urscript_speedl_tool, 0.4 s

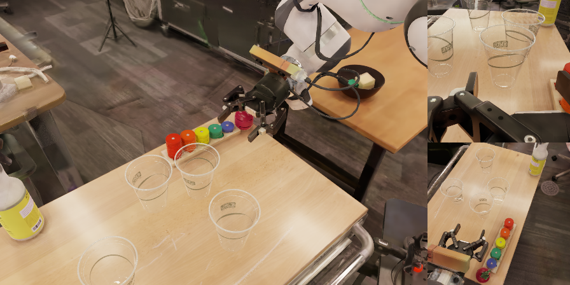R 44 505 565, -66 27 -70, -73 0 69, 86. Camera 620, 0 69 72, 100 0 0

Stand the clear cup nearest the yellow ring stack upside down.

speedl(in_tool([-0.039, 0.001, 0.070, 0.00, 0.00, -0.01]), a=5)
rq_move(1)
